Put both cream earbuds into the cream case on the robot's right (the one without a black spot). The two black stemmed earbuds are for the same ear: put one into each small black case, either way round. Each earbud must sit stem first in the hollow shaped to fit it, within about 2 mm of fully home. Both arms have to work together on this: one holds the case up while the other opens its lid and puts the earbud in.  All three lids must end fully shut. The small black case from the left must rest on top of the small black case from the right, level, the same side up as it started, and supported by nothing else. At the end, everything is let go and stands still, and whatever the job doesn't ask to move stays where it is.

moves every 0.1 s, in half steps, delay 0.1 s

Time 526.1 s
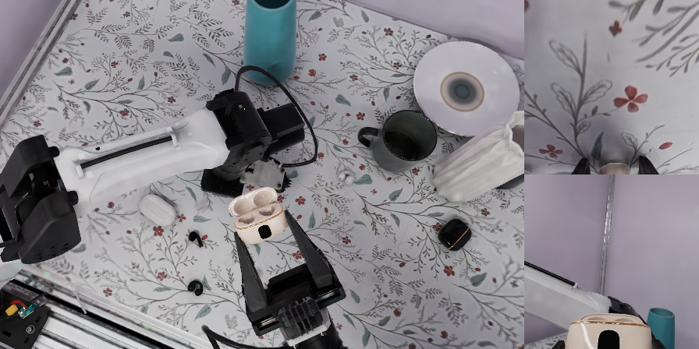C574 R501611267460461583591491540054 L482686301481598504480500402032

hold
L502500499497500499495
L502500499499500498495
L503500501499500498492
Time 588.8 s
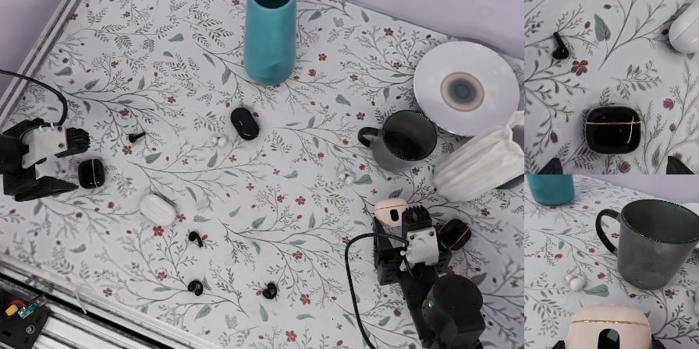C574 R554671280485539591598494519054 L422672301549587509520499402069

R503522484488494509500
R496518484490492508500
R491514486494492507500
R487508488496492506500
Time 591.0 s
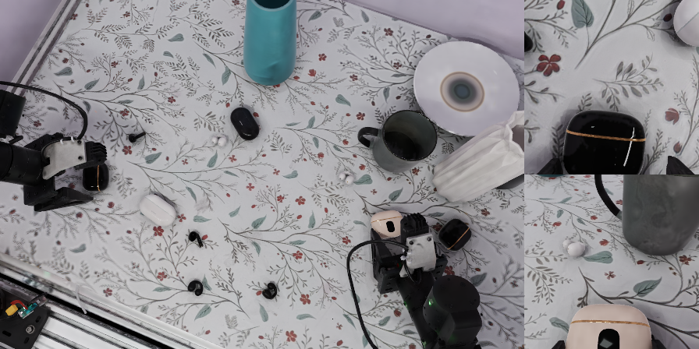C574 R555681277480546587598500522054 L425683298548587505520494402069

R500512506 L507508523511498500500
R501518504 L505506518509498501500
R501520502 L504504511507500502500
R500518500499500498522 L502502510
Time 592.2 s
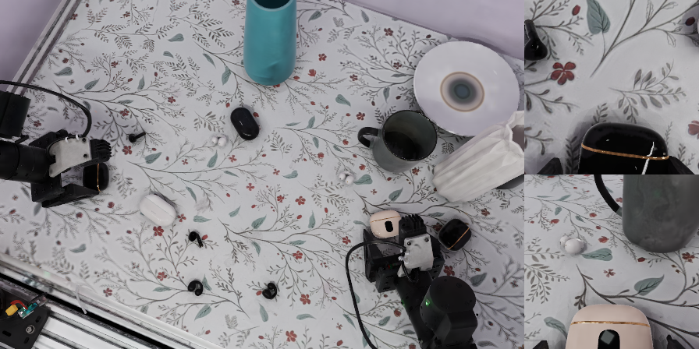C574 R555683278480544588598500522075 L426685301549587510521500402068

R504430483 L500500500500500500492
R504412481 L500500500500500500492
R510418477499508498495 L500498500500500500492
R519438471493516498495 L500498500500500500492
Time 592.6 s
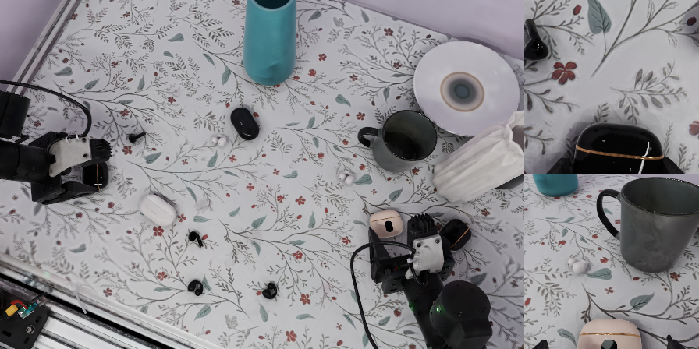C574 R555672277480540589598500522075 L426685301549587510521500402058

R528480472487530501492 L503470501498498501492
R538508475485542501492 L505440502498498501492
R531524480485538501494 L505436502498498501495
R533528481487542501500 L532432516498486505495
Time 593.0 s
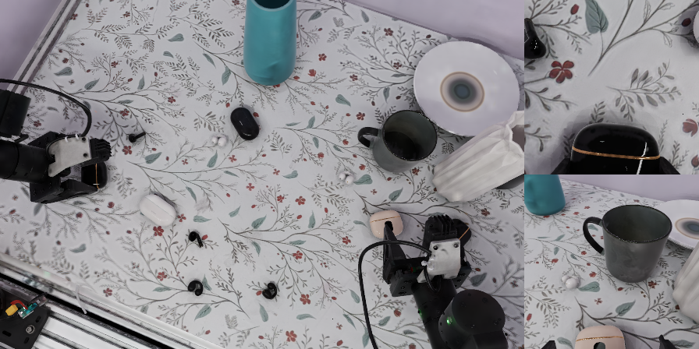C574 R558665275490540591599500511065 L426683301548587509521498402054

R540520487492546501500 L552444519492472512506
R534514489494542500500 L551460515488472513500
R539516490494546500500 L555474522487460516500
R543518490494550500500 L556490524486452518500
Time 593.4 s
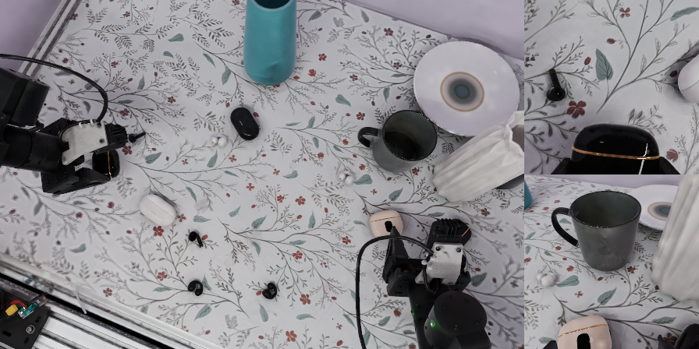C574 R562667274506543590600501493064 L434675303544589511527499404054

R536514493496542501500 L544496520489458517500
R535506497498544501500 L556492519492458514500
R536500499500546500500 L558490523496452512500
R532498501500542500500 L559486525498454511500
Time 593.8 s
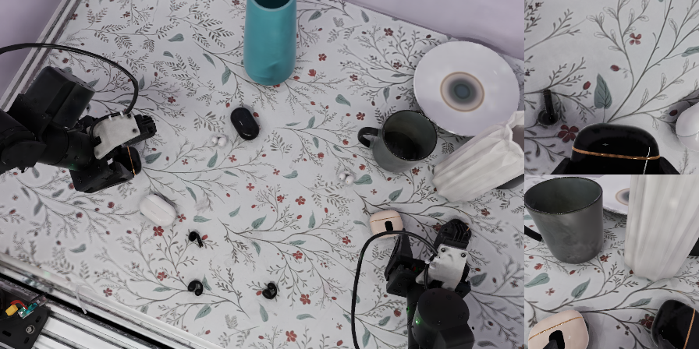C574 R566671272522545586597501475064 L443676304534593512543496410054

R533502498498544501500 L572488520502454510500
R538506492497546499500 L570488516502450510500
R533506492497544499500 L568488517504452509500
R533506490497544499500 L573488507506454504500
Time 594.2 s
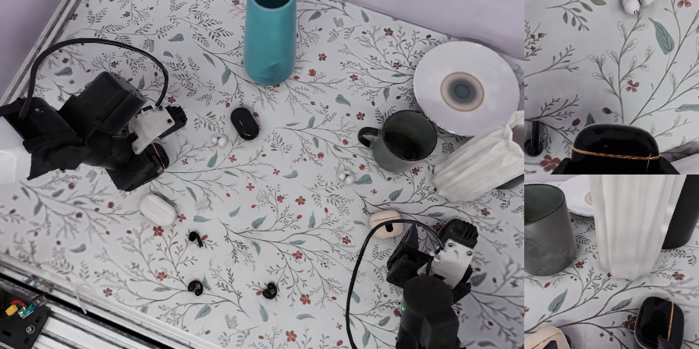C574 R570671273539545580589502455064 L458676305526595517560498420054

R534504489497544497500 L570488499509454501500
R536504488497544497500 L574488493512452498500
R527502488497534497500 L554486501510462498500
R528504483496534495500 L556486502512462498500
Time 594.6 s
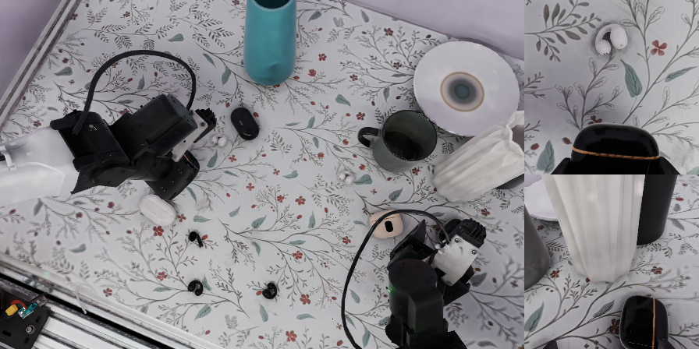C574 R574672273550546573582503442064 L468677302522595522571500430054

R528504483494536496500 L559486503513460495500
R529504487494540496500 L576486497515456494500
R525502486496532495500 L560486494511466496500
R519500482495522493500 L558486489513466495500
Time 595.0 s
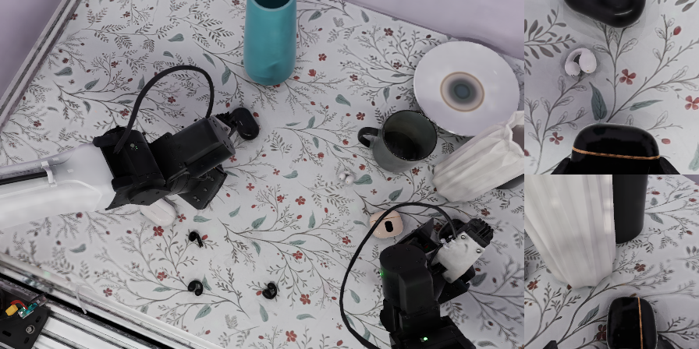C574 R577673273559547565572504431064 L479677299520594529581501441054

R514498480495514491500 L551484489514464492500
R511496485495510491500 L556484490518464491500
R508494488496508491500 L551486487516470492500
R507492491496506491500 L541486491515472494500
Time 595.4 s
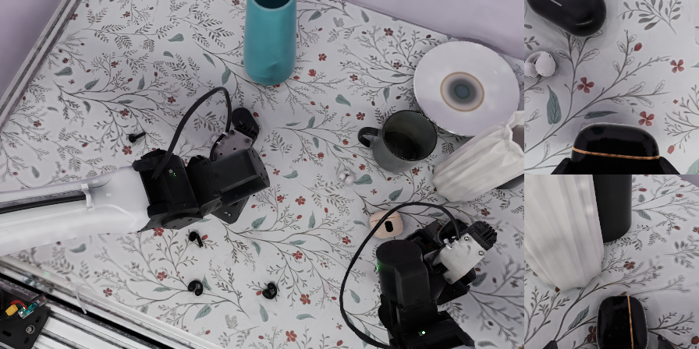C574 R578674272563548562569504427064 L488678294519592535588500452054

R504492494497506493500 L532482501515474494500
R500494496498504494500 L528480506515476494500
R501498497 L523482504513480495500
L519482506512484498500
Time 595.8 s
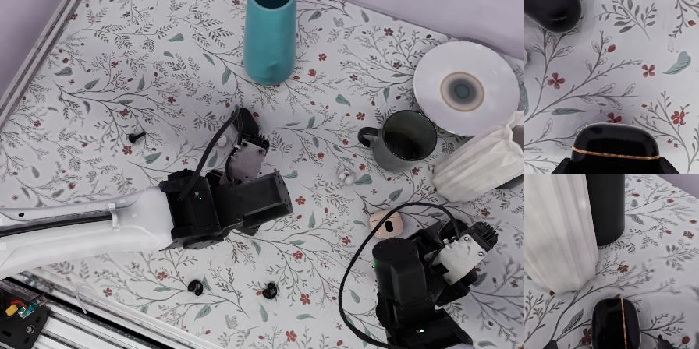C574 R579673271566546560567501425064 L494678291518590540592499460054

L515482507512486498500
L515482507512488498500
L514484508512488498500
L515484507510488498500
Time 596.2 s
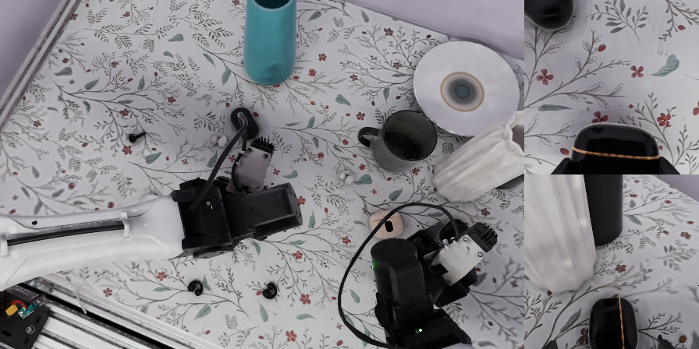C574 R579673271566546559566500425064 L497678289518589542593498465054

L512482510511490500500
L507482512509492501500
L501482515509494501500
L499482513509496501500
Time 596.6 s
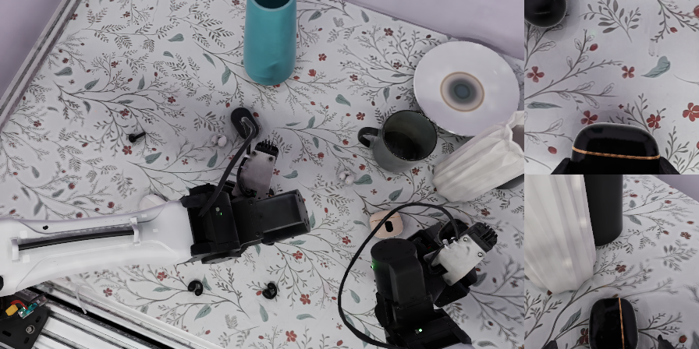C574 R579673271566546559566500425064 L499678289517589543594498467054

L499482515509496501500
L499482515509496501500
L501484513509498501500
L501488508506498500500
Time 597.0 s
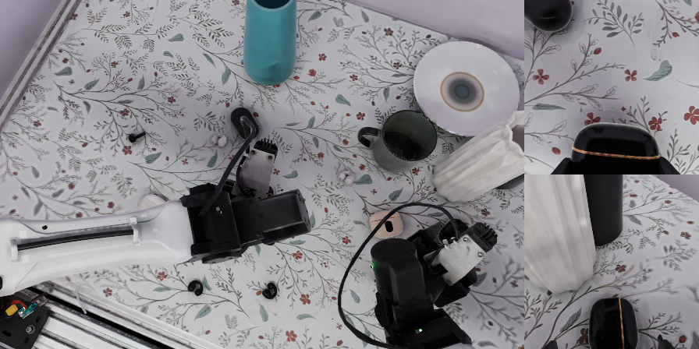C574 R579673271566546559566500425064 L499677290516588545595499468054

L500494504
hold
hold
hold
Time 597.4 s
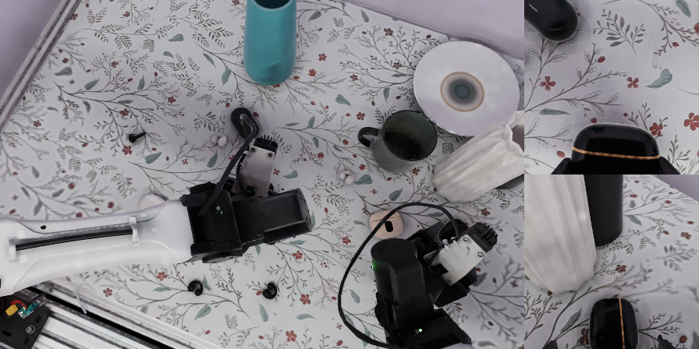C574 R579673271566546559566500425064 L499676291516587547595500469054

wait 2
R511518507498496501500 L502528499
R523534515 L502556499
R531548520498492501500 L502558499
R536550527498490501500 L497558499
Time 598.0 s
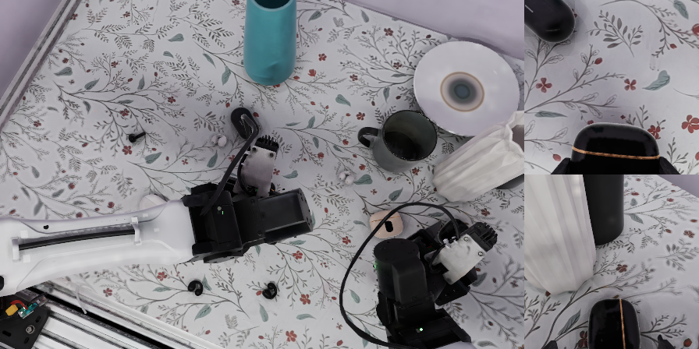C574 R580676272566546559567501425064 L499678291516586548595499469054

R520534525501490502500 L497540499
R505516524503490501500 L499526498
R494504519504492500500 L499520498
R495506515503494501500 L495522498
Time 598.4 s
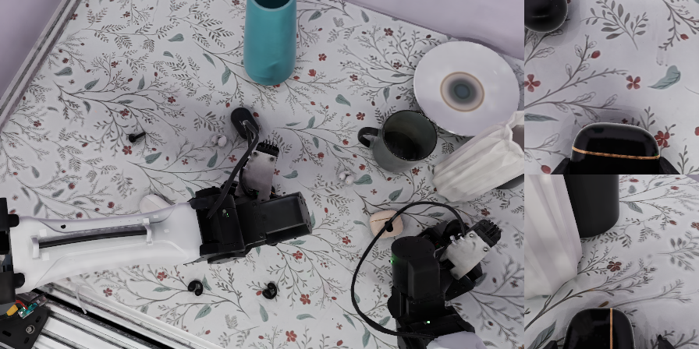C574 R585682273565547559568499426064 L499682291516587548595499469054

R495506510 L494520496498500501521
R496504506 L492520497499500503521
R496500506 L492520497499500503515
R496498506 L492520497
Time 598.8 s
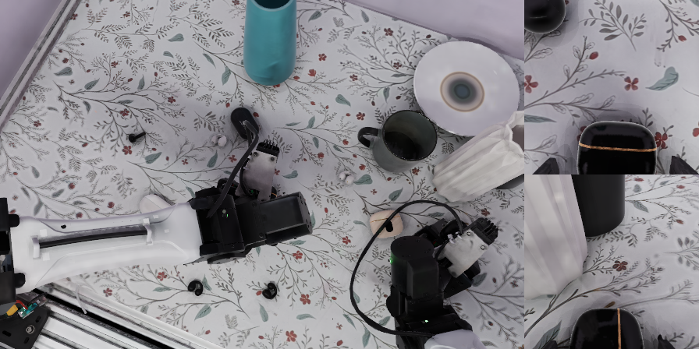C574 R585683274564547560568500427064 L500682291517586548595499469074

R496498506 L490520497
R497500503 L493516498
R497498503 L497488497
R497498503 L501460497
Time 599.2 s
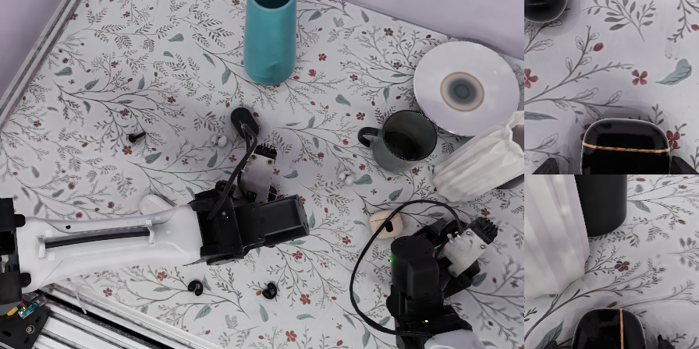C574 R584683275564547561569500428064 L498685291515587547595500469074

R499498503500498500495 L500438496
R501498502500500500495 L502416495
R501498502502500499492 L502390495502508493495
R500498500502500499492 L498372494504516488495
